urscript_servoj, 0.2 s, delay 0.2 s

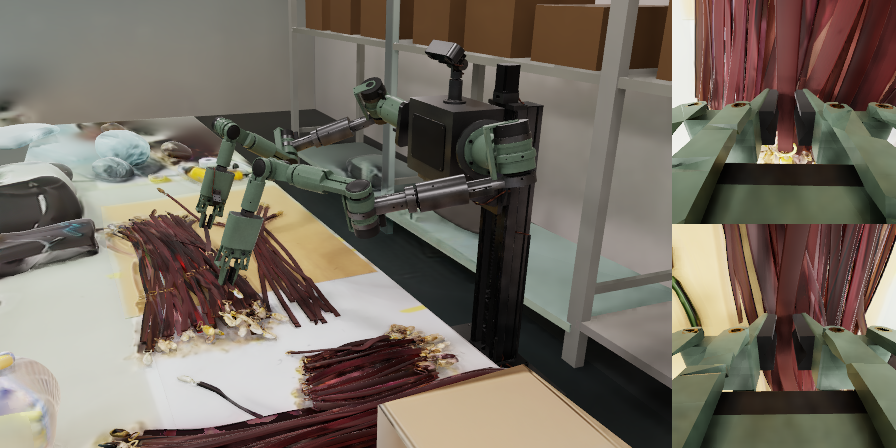R joints 148 -56 -104 -71 42 103 -75, 649 -422 107, 33 0 -94, 94 7 33, 14. L joints 8 98 -22 -41 -56 79 15, 665 44 104, 33 -2 -94, -92 -22 -32, 14. Camera 931 1680 864, -32 -88 -34, -94 34 0
servoj([2.5804, -0.9849, -1.8210, -1.2438, 0.7278, 1.7976, -1.3046]) # right
rq_move(209) # right
servoj([0.1340, 1.7188, -0.3758, -0.7103, -0.9843, 1.3754, 0.2704]) # left
rq_move(209) # left

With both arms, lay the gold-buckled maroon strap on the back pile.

servoj([2.5819, -1.0067, -1.8134, -1.2021, 0.6944, 1.7646, -1.3134]) # right
rq_move(255) # right
servoj([0.1213, 1.7307, -0.3167, -0.6444, -1.0281, 1.3210, 0.2931]) # left
rq_move(255) # left
